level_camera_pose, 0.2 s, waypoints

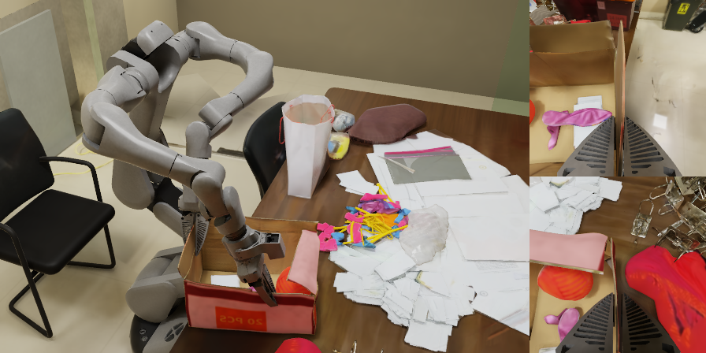R 22 1130 1076, 37 93 -3, -10 1 -99, 12. L -204 1113 1252, -6 86 -51, -99 0 11, 13. Camera 1265, 0 56 83, 100 0 0
R505782519537593497490501401012 L449778563494586449401500511013

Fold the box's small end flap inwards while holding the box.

R505782518537593496490500400001 L449778563494586449401500511008
